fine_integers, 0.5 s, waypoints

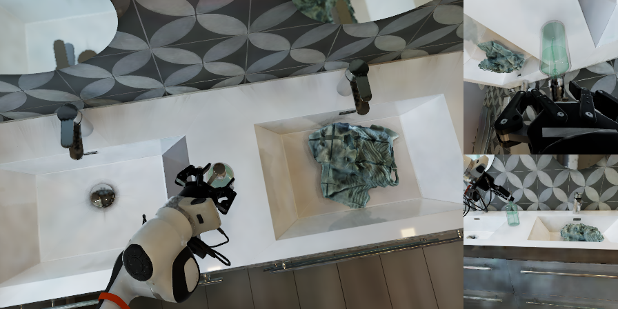R 524 130 278, 67 -34 -66, 45 89 -1, 65. Camera 294 74 1375, 25 3 -97, 12 -99 0
52400,12971,27828,5308,22454,-2500,6482

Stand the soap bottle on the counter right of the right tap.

52557,13305,27818,5141,22563,-2350,6427
